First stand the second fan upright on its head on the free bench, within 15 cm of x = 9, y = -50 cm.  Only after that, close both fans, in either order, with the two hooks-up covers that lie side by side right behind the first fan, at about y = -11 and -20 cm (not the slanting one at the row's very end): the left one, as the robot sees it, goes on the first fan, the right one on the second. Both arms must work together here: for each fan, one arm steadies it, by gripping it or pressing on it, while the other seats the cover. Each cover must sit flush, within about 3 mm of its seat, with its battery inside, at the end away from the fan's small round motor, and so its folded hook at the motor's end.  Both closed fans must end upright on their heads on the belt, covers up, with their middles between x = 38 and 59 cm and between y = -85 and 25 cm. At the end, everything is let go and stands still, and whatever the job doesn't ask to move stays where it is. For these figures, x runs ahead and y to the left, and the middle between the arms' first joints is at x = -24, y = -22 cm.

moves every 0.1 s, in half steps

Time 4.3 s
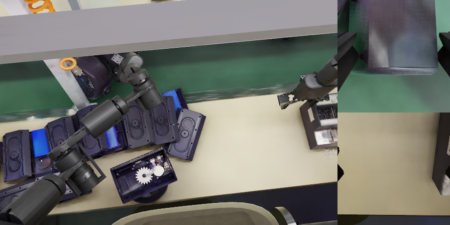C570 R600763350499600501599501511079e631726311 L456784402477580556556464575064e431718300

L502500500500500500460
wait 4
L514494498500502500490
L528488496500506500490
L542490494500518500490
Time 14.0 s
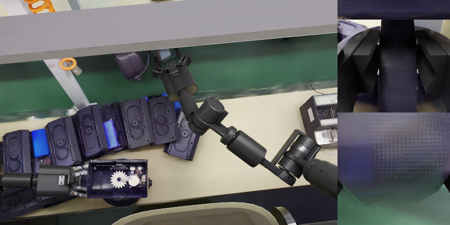C570 R497768401474537589591479535066e583742292 L449779290598517500500502400028e340717244

R582460468535500477490 L492518499500506500490
R587462463535498479490e592534476 L500524498
R595466458535498479490 L502514500500500498540
R598466453535496479490 L502502500500500500540e508516487
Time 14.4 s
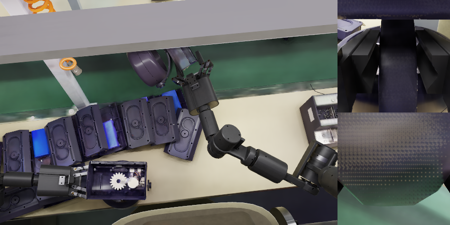C570 R516760392477516596585455528066e602749286 L449782290599517499499502400038e342720244

R600470449534494481490 L500498502500500500540e506512485
R600474449534494483490 L500500498502500500522
R599476443534492481490 L500500500500500500507
R596478439531490479490
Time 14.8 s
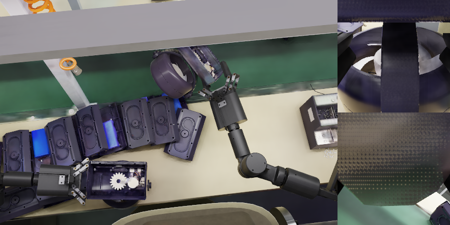C570 R534755382473498596577439520066e624750279 L449782290599517499498502400069e342722242

R593480434529490477490e620464478
R588482428529488476490e617452483
R584486423527484476490 L486498500
R579492418524484474490 L470496500
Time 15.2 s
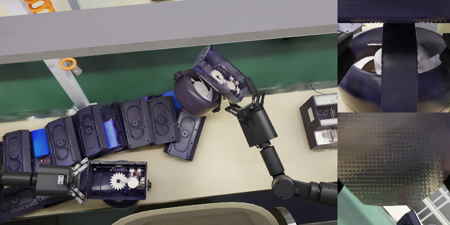C570 R554752365460483590561422512066e651739273 L447781290599516499498502400069e342721242

R572496410520482473490 L458496502
R565498405518480471490 L454496501e495492493
R558504400516480469490 L454494501
R551508397512478470490e568416492 L453494499
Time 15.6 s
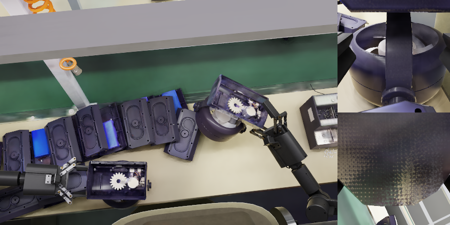C570 R567752344443483581541409509066e669723268 L438780290599516499498502400069e340719241

R545512394510478470490e558414497 L437482501500500498500
R545512396512478470490 L426470503499500496500
R539516407508480473490 L444434502500500486505
R533516420507484477490 L464402503499500478505
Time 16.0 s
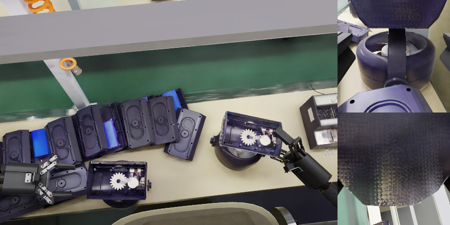C570 R575756324429492570519402507066e679708266 L425770291600509498498501400070e338714241

R522512446506490485490 L482396503498500474507
R515508465502492490490 L492400501498500474506
R512508474501494494490 L496424501497500480506
R510510474503496493490 L498448500498500488500
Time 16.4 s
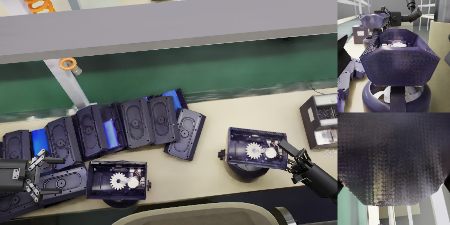C570 R579758317425496566511401506066e681703265 L424753291600494498498500400075e336711240

R509512476503496493490 L500476500
R507514481501496496490e499498508 L498494500
R506520489e494510511
R502524498
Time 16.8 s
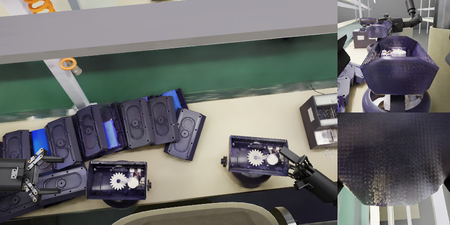C570 R580762312423498564506400504066e680703266 L424750291600492498498500400076e336710240

R498524500
R498526500
R500514500500500500514
R500504500500500500513
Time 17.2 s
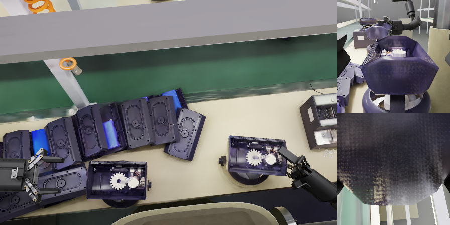C570 R580765313423496564508400504068e679708266 L424750291600492498498500400076e336710240

R500500500500500500513
R500500500500500500508
hold
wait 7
R515500490
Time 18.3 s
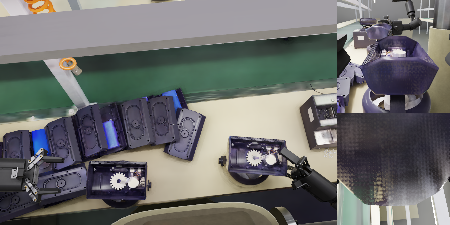C570 R580765313423496564508400503076e679707266 L424750291600492498498500400076e336710240

R527500478
R539502466
R548502458
R545502447498500498500
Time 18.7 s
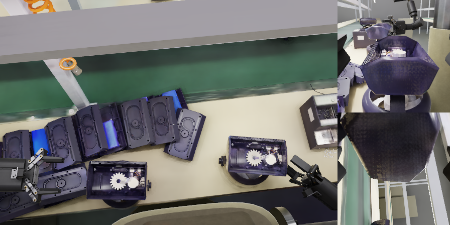C570 R589765306423496564508400504076e680706264 L424750291600492498498500400076e336710240

R537502438495500495500
R516504419493502491500
R502504403490504487500
R456516424488506490500
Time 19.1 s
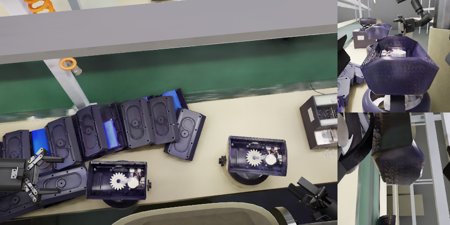C570 R590767288425505565501400509076e681705260 L424750291600492498498500400076e336710240

R418528454490506489500
R400530479493504491500
R396530495493502495500
R393530504495502495500
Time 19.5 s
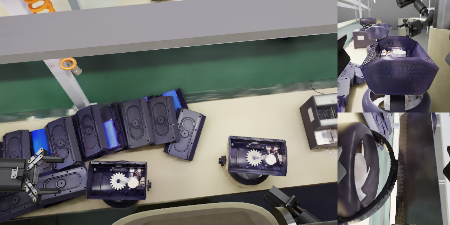C570 R570773284427513567494401513076e676716256 L424750291600492498498500400076e336710240

R394530508497504494500
R395530512495504497500e447578494
R395530514495502497500e439576499
R394526520497502494500
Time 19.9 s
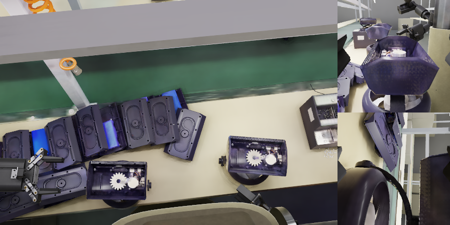C570 R548780286429518568489402515076e665731254 L424750291600492498498500400076e336710240

R394524520497500494500
R394520524497500494496
R395518528499500492500
R394512532499498492490e418554522
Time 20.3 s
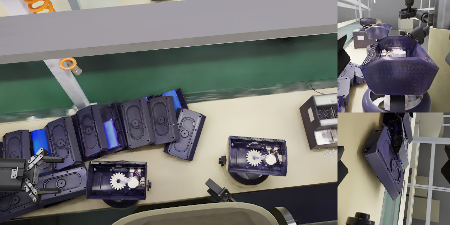C570 R526784291430524567482403515072e651744252 L424750291600492498498500400076e336710240

R394508536499496492492e416548537
R395500544501494490486
R400496547500494488491
R403488555500494488482
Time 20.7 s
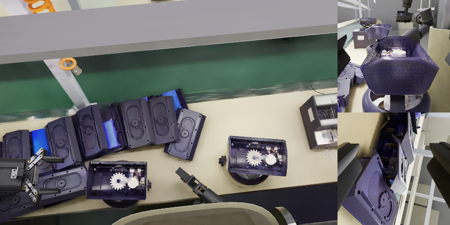C570 R507786299430529565473405514055e636751259 L424750291600492498498500400076e336710240

R403484557502492488489e415512581
R411484556502490488482e416502589
R417484555502490488491
R437488540501494492490
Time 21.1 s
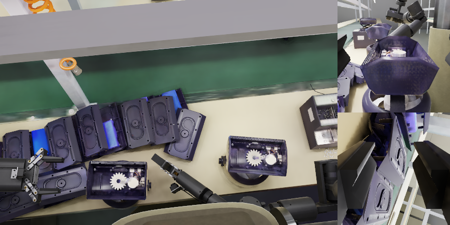C570 R488783310428535560463408509032e619752275 L424750291600492498498500400076e336710240

R457490527501496494500
R479496511
R492496503
R500500500
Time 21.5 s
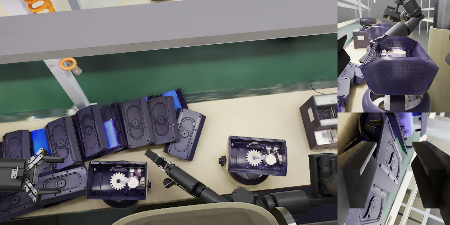C570 R483782314428537559460409508029e613751280 L424750291600492498498500400076e336710240

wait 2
R491512509
R483524519502500502500
R475532524
R470538529
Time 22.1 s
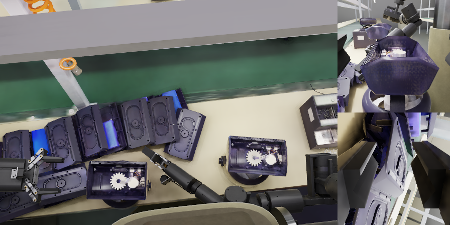C570 R479788318428536560460409507029e611752280 L424750291600492498498500400076e336710240

R470528527
R473516522
R473512522
R473512522
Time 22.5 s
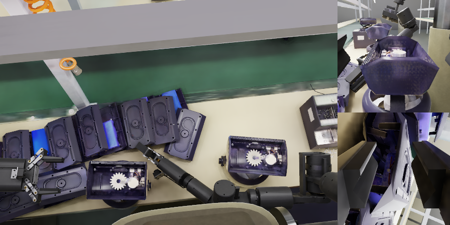C570 R473792323428536560460409507029e605751280 L424750291600492498498500400076e336710240

R475510520
R477510520
R485494510501500506493
R492478501501500510493
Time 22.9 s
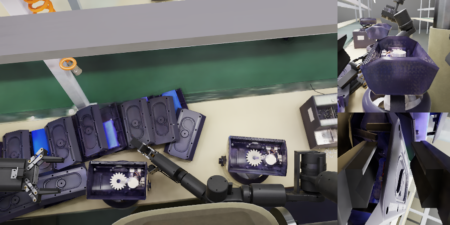C570 R469792326427534560463407507024e602751281 L424750291600492498498500400076e336710240

R496478499502500514488
R498484500502500516494
R500486500504498514490
R500488500504498514495
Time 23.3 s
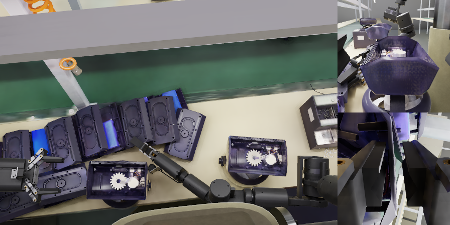C570 R469788327424524560473404505011e604753277 L424750291600492498498500400076e336710240

R500494500501500508487
R500500500500500500492
hold
hold
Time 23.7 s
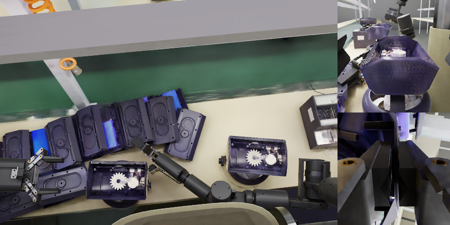C570 R469788326424523560474404504005e605753276 L424750291600492498498500400076e336710240

hold
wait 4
R508488501
R518474501
R521462503
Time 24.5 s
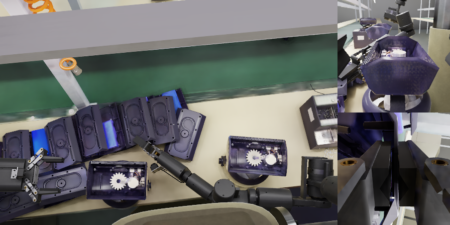C570 R471784327424524560476403507005e607752278 L424750291600492498498500400076e336710240

R519456503
R522444499
R527436492502500502496
R547448465501502504496
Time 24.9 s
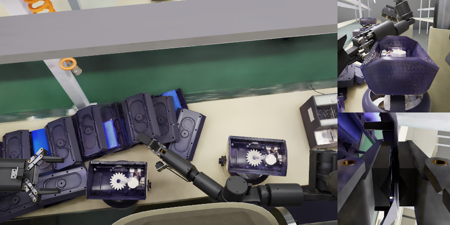C570 R477772325424522561477403507005e613750282 L424750291600492498498500400076e336710240

R566464440501500506496
R533442451501484510496
R494410475502468512496
R466398501504462512496e523418630
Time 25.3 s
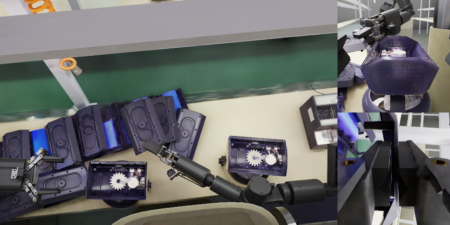C570 R481760316416517551484401506005e624746286 L424750291600492498498500400076e336710240

R453404511503460510496e506402637
R460418506503460508496
R471432494501460506496
R485452482500458502496
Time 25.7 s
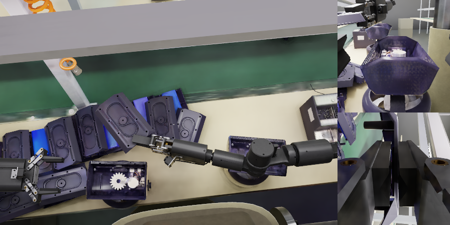C570 R473743315403511520489401503005e626724312 L424750291600492498498500400076e336710240

R496462472500458500496
R507476463500458500496
R513488454500458498496
R523498448497460496496
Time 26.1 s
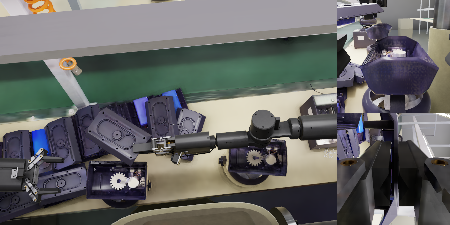C570 R475739307401512489488401502005e627707321 L424750291600492498498500400076e336710240

R528504445497460496496
R532508441497458494496
R531510439499458494496
R529508439499460496496
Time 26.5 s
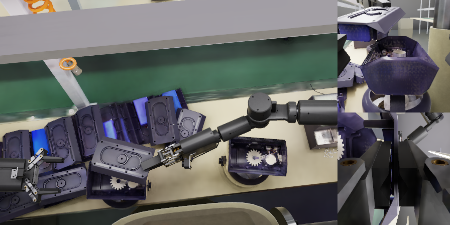C570 R482741294410515460483401501005e624699325 L424750291600492498498500400076e336710240

R528508445497462496496
R522506458498472498496
R514504472500482500496
R504502487500492500496
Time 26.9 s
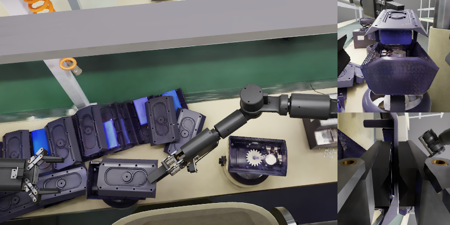C570 R486742287419516444481402500005e620698326 L424750291600492498498500400076e336710240

R501500494
hold
hold
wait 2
R490506503503496504496
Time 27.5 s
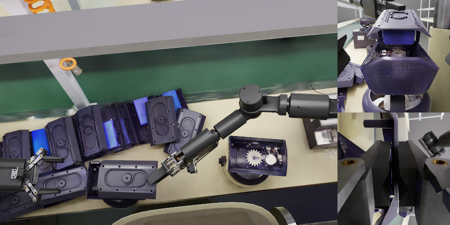C570 R485742286419516443482402499005e618699326 L424750291600492498498500400076e336710240

R481512507505494505496
R475518506503494506496
R474526504501496506496
R482528501
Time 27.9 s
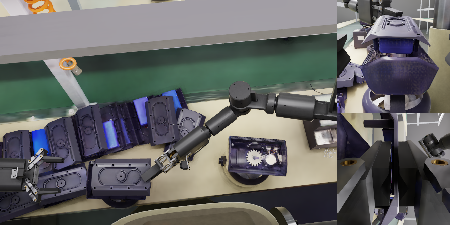C570 R481747288420514441485401497005e612703326 L424750291600492498498500400076e336710240

R490526498
R494514499
R498504500
hold
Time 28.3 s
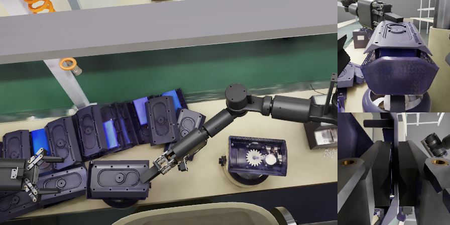C570 R480750288420514441485401497005e610706325 L424750291600492498498500400076e336710240

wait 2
L504518499501500504500
L508534499501500508500
L512564498500500516493
L516588498501500522493
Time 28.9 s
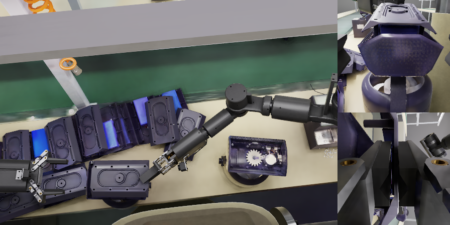C570 R480750288420513441485401497005e610706325 L425760291600500499499500400073e337712240

L518594495504500524488
L519594495504498524494
L514570498501498518495
L510548497500500512500
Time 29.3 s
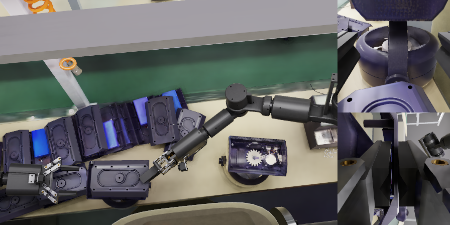C570 R480750288421513441485401497005e610706325 L428777291599515500500502400062e338714240

L504522499501500506500
L502506500
hold
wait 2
L516504500
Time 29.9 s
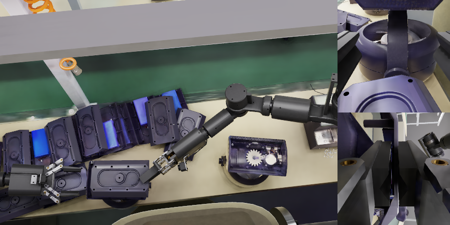C570 R480750288421513441485401497005e610706325 L429778291599517500500502400061e338715240

L530506500
L548508497500502500491
L562510497500502500491
L562510497502502500489
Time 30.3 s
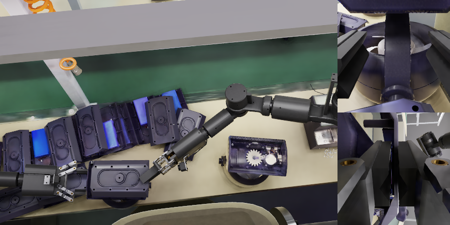C570 R480750288421513441485401497005e610706325 L438780290599517499499502400050e340718240

L558510497
L548508499
L540506500
L520504499500500500460
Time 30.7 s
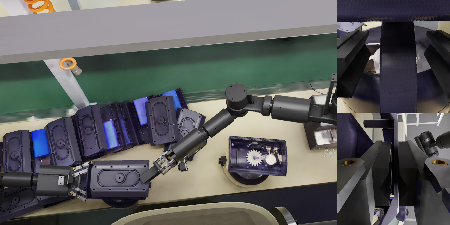C570 R480750288421513441485401497005e610706325 L449782290599517499498503400042e342722241

L506500499500500500460
L500500500500500500465
L500500500500500500474
L500500500500500500474
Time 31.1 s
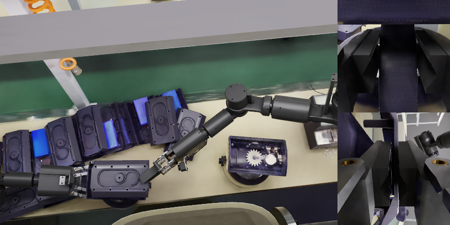C570 R480750288421513441485401497005e610706325 L449782290599517499498503400028e343722241

L500500500500500500474
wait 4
R498506498
R494512499
R491514497
R491514497500498498496
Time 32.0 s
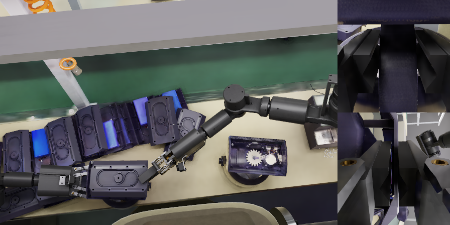C570 R479752288421514441485401497005e608707324 L449782290599517499498503400028e343722241

R490508498
R488504498500500502496
R492504499
R496506501499500504496
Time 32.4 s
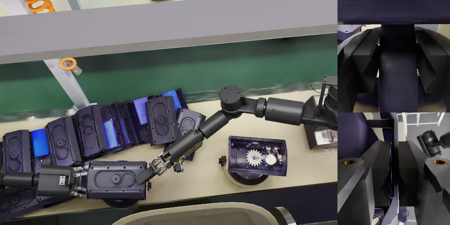C570 R477753288421513440486401497005e606709324 L449782290599517499498503400028e343722241

R498506500
R500504498500500502496
R500502498500500502514
R500500500500500502506
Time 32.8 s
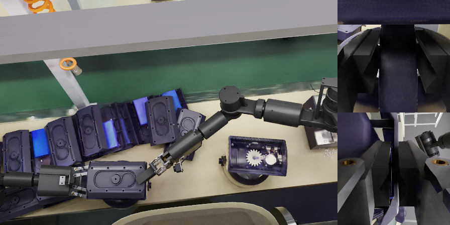C570 R476753288421511440489401496008e606711323 L449782290599517499498503400028e343722241

R500500500500500500505
hold
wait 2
R500496500
R500494500
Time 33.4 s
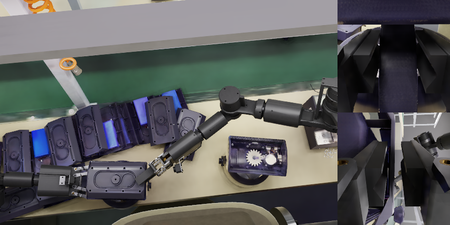C570 R476753287421511440489401496011e606711323 L449782290599517499498503400028e343722241

R510496501
R520500499
R524500500
R526500500
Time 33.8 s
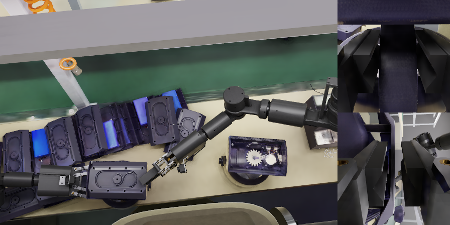C570 R480752287420511440489401497011e609710323 L449782290599517499498503400028e343722241

R526500500
R525500502
R514500502
R504500501
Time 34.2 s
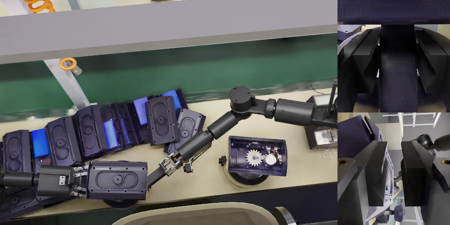C570 R484752287420511440489401497011e613710323 L449782290599517499498503400028e343722241

hold
hold
R498500500504500497500
R498498498509500495500
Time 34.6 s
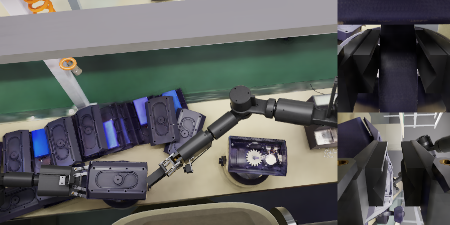C570 R484752287421512440488401495011e613708324 L449782290599517499498503400028e343722241

R496496501513500492500
R494496501513500490500
R488500502513498490500
R484502500513498490500
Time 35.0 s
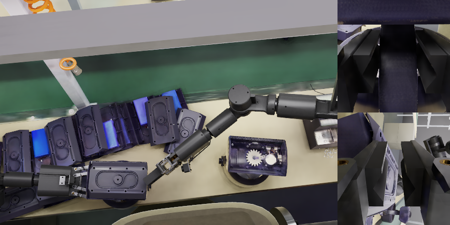C570 R482752287422523441481403487011e612700327 L449782290599517499498503400028e343722241

R482504499509500495500
R482506499508500497500
R484508500
R486506500
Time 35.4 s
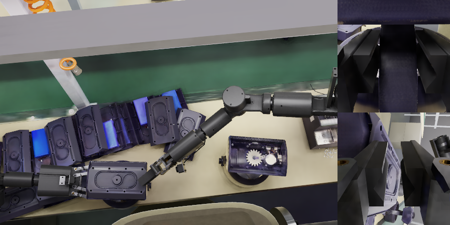C570 R479752287423527442479404483011e608697328 L449782290599517499498503400028e343722241

R486508500
R486508500
R492504499
hold
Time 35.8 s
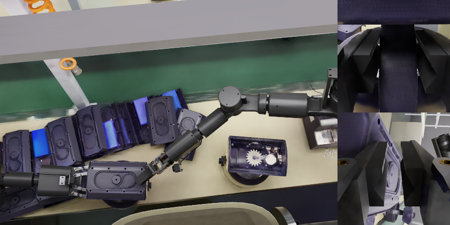C570 R476753287423527442479404483011e606698328 L449782290599517499498503400028e343722241

R506484499500500500505
R512470500500500500505
R530464512500504500510
R547464519500508498508
